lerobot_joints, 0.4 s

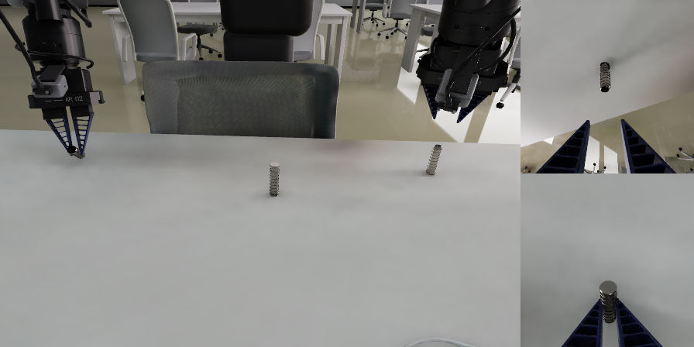R joints -4 -65 19 -110 -53 59 -76, 318 -361 36, 33 9 -94, 26 -97 0, 16. L joints -69 62 -72 -84 87 91 81, 328 317 117, -27 15 -95, -50 -87 0, 36. Camera 901 3 332, -86 -2 -51, -2 100 0
{"right_j1.pos": -3.6, "right_j2.pos": -65.1, "right_j3.pos": 19.2, "right_j4.pos": -109.6, "right_j5.pos": -52.8, "right_j6.pos": 59.4, "right_j7.pos": -76.0, "right_grip.pos": 15, "left_j1.pos": -69.1, "left_j2.pos": 62.4, "left_j3.pos": -72.4, "left_j4.pos": -83.6, "left_j5.pos": 86.7, "left_j6.pos": 91.2, "left_j7.pos": 81.4, "left_grip.pos": 35}

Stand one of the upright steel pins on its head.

{"right_j1.pos": -21.9, "right_j2.pos": -60.2, "right_j3.pos": 27.9, "right_j4.pos": -96.2, "right_j5.pos": -58.5, "right_j6.pos": 79.9, "right_j7.pos": -78.6, "right_grip.pos": 0, "left_j1.pos": -69.1, "left_j2.pos": 62.4, "left_j3.pos": -72.4, "left_j4.pos": -83.6, "left_j5.pos": 86.7, "left_j6.pos": 91.2, "left_j7.pos": 81.4, "left_grip.pos": 35}
